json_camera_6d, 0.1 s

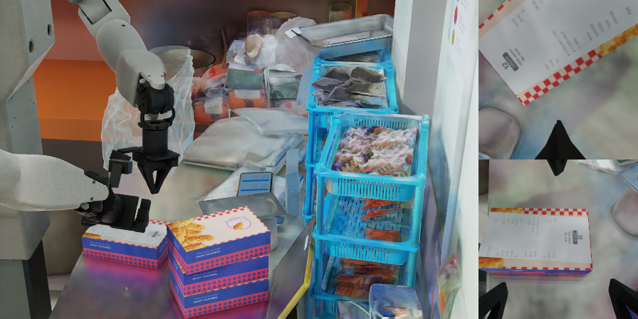R -238 124 1562, 18 30 94, 97 12 -22, 90. L -193 67 1712, -4 96 28, -62 -24 75, 0. Camera 938, 0 -90 -44
{"right": {"position": [-0.238, 0.124, 1.562], "rotation": [0.173, -0.948, 0.266, 0.969, 0.115, -0.220], "gripper": 0.090}, "left": {"position": [-0.193, 0.067, 1.712], "rotation": [-0.784, 0.145, -0.603, -0.619, -0.243, 0.746], "gripper": 0.000}}

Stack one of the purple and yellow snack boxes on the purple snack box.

{"right": {"position": [-0.208, 0.105, 1.529], "rotation": [0.137, -0.950, 0.279, 0.979, 0.087, -0.186], "gripper": 0.090}, "left": {"position": [-0.179, 0.050, 1.680], "rotation": [-0.763, 0.149, -0.629, -0.645, -0.228, 0.729], "gripper": 0.000}}
